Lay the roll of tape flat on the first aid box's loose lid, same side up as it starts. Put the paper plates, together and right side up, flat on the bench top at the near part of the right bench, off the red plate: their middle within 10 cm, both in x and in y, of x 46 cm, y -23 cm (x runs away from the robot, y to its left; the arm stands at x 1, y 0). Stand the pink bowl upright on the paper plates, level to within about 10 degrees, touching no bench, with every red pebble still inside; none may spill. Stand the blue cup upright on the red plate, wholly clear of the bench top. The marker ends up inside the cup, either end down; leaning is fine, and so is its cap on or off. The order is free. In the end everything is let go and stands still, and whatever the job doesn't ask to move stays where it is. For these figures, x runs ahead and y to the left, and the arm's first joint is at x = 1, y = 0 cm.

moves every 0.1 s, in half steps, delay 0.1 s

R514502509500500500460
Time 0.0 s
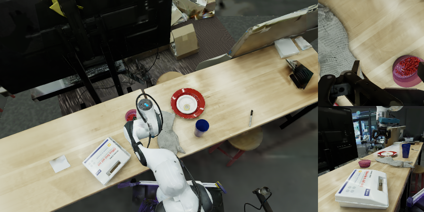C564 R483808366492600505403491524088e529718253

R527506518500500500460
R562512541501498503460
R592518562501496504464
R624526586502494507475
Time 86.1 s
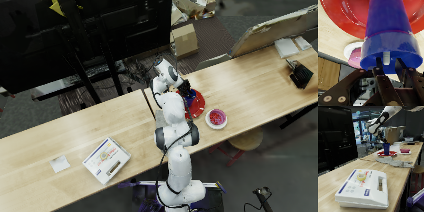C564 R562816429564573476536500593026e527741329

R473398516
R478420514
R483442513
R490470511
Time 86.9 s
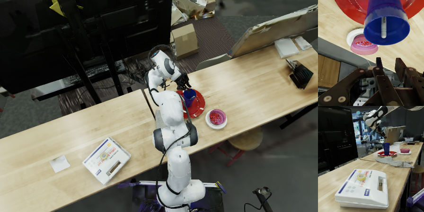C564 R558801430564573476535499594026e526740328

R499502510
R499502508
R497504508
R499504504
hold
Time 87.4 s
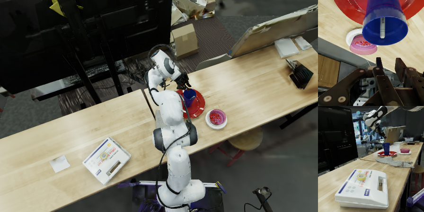C564 R558801431564573476535500594026e526741329

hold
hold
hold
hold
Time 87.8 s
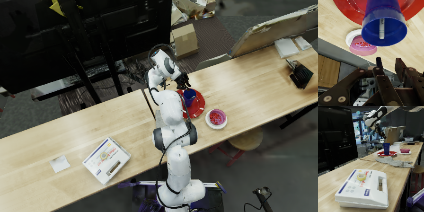C564 R558801432564573476535500594026e525742329

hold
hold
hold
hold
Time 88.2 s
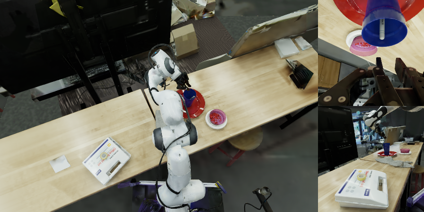C564 R557801431563574476535500594026e526742329

hold
hold
hold
hold
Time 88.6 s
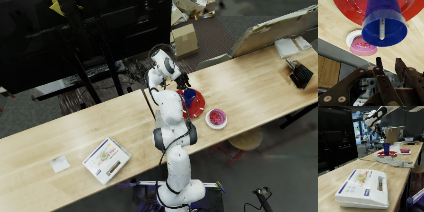C564 R558801431563574476535500594026e526742329

hold
hold
hold
hold
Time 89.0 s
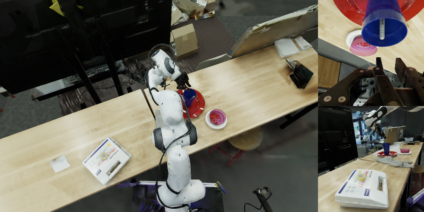C564 R558801431563574476535500594026e526742329

done
